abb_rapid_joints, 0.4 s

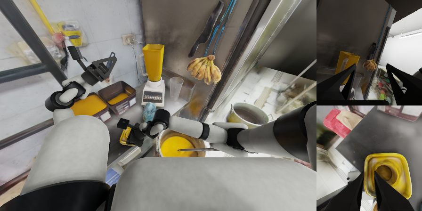R joints -25 14 -70 -114 30 60 -6, 299 205 41, -4 66 -75, 98 -12 -16, 24. L joints 7 21 42 -129 71 49 -58, 486 239 376, 45 -78 44, -89 -34 32, 74. Torso joints 705. Base. Camera 66 60 544, 69 0 -72, 0 -100 1
T_ROB_R: MoveAbsJ [-24.5,14.4,-70.0,-114.4,29.9,59.6,-6.2], vmax, fine, tool0;
T_ROB_R: g_MoveTo 23.6;
T_ROB_L: MoveAbsJ [7.1,21.2,42.2,-128.7,71.2,49.2,-58.3], vmax, fine, tool0;
T_ROB_L: g_MoveTo 74.4;
Set_torso [705.3];
Set_base [0.0,0.0,0.0];

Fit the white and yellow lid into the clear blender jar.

T_ROB_R: MoveAbsJ [-24.6,14.2,-69.8,-114.5,30.1,60.1,-6.8], vmax, fine, tool0;
T_ROB_R: g_MoveTo 0.0;
T_ROB_L: g_MoveTo 74.3;
Set_base [0.0,0.1,0.0];
